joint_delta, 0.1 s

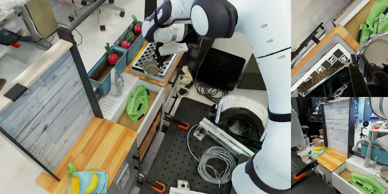R joints -32 52 -8 -91 21 141 -12, 529 -422 125, 5 9 -99, 66 75 10, 7. Camera 223 340 915, 28 -54 -79, -89 -46 0

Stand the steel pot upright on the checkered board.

R459581502641489436476493
